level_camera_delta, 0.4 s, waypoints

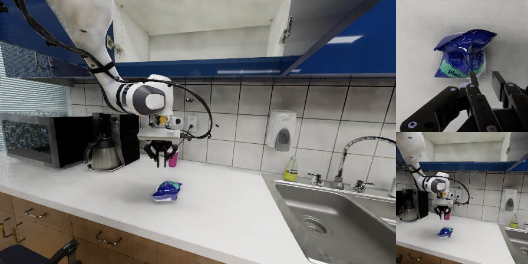R -142 232 508, -2 99 13, -99 0 -15, 25. Camera 409, 1 16 99, 100 -6 0

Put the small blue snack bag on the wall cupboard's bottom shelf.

R515576532501499500535
